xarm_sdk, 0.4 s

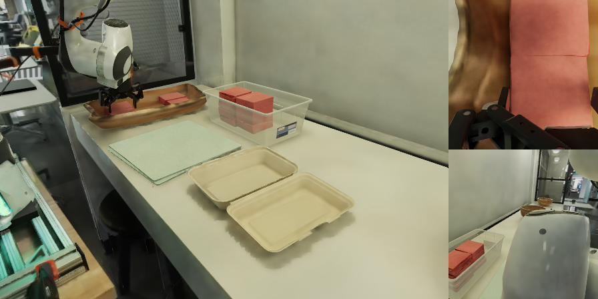R 444 376 54, 8 46 -89, 98 -18 0, 88. Camera 25 -689 409, 58 68 -45, 75 -66 -5
arm.set_servo_cartesian([443.6, 375.9, 54.0, -179.7, -27.5, 79.4])
arm.set_gripper_position(849)

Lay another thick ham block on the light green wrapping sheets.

arm.set_servo_cartesian([449.3, 379.9, 53.2, -180.0, -27.8, 79.7])
